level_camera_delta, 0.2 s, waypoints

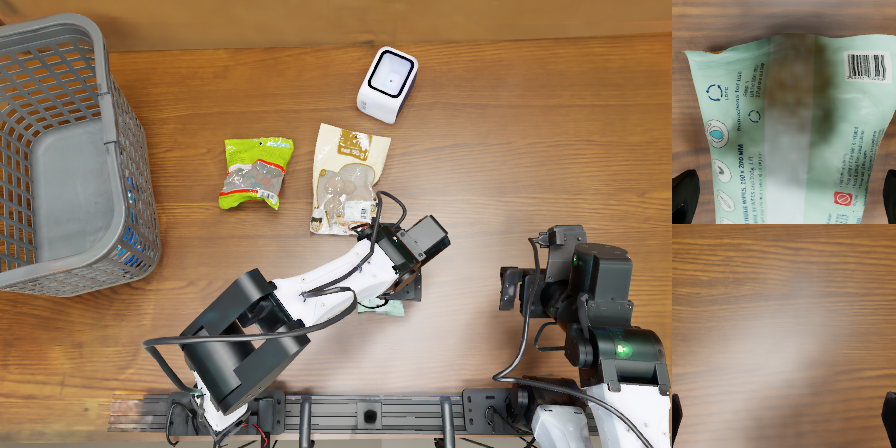R 291 761 176, -1 83 56, 100 0 2, 99. L 52 874 182, 0 100 8, 100 0 -3, 88. Camera 904, -3 95 33, 100 3 0

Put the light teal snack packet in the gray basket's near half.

R500500500500500500499 L498513501500500501501
